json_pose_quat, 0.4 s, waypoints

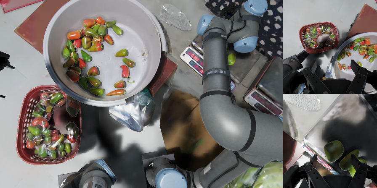R 597 -590 373, 0 0 -100, -10 -100 0, 85. L 446 282 650, 3 -2 -100, 93 -36 3, 88. Camera 240 -53 1290, 16 -12 -98, -16 -98 9
{"right": {"position": [0.597, -0.590, 0.373], "rotation": [0.001, -0.999, 0.049, -0.001], "gripper": 0.085}, "left": {"position": [0.446, 0.282, 0.650], "rotation": [0.015, 0.825, 0.565, 0.005], "gripper": 0.088}}

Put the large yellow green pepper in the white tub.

{"right": {"position": [0.597, -0.591, 0.329], "rotation": [0.003, -0.999, 0.034, 0.002]}, "left": {"gripper": 0.087}}
